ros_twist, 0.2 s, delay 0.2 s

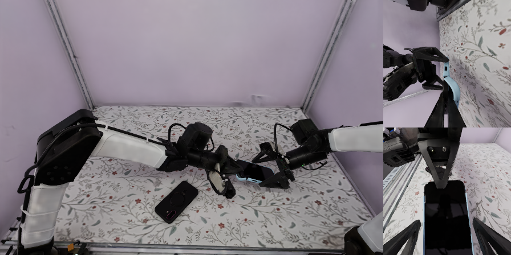R 243 -203 102, -2 85 -53, 100 2 -1, 88. L 233 -132 125, 4 -91 -42, -4 42 -91, 8. Camera -178 3 643, 76 2 -64, 2 -100 -1

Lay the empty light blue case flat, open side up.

right_twist: {linear: {x: 0.000, y: 0.000, z: 0.000}, angular: {x: 0.00, y: 0.00, z: 0.00}}
right_gripper: {position: 0.084}
left_twist: {linear: {x: -0.005, y: -0.001, z: -0.010}, angular: {x: 0.01, y: 0.02, z: 0.00}}
left_gripper: {position: 0.000}
